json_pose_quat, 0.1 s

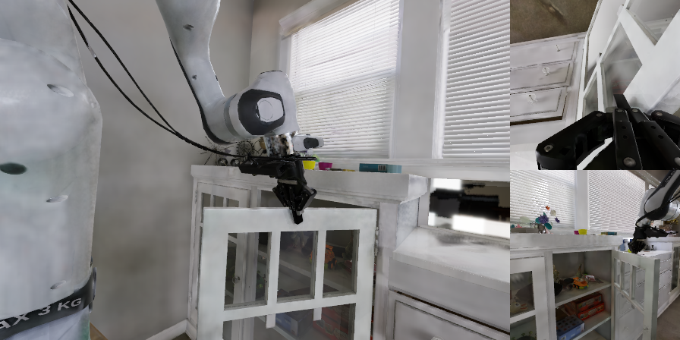R 437 -157 260, 31 -12 -94, 36 93 -1, 0. Camera -65 -345 373, 84 55 0, 54 -84 6
{"arm": {"position": [0.437, -0.157, 0.260], "rotation": [0.164, 0.178, 0.970, -0.033], "gripper": 0.000}}

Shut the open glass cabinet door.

{"arm": {"position": [0.467, -0.118, 0.262], "rotation": [0.211, 0.121, 0.970, -0.027]}}
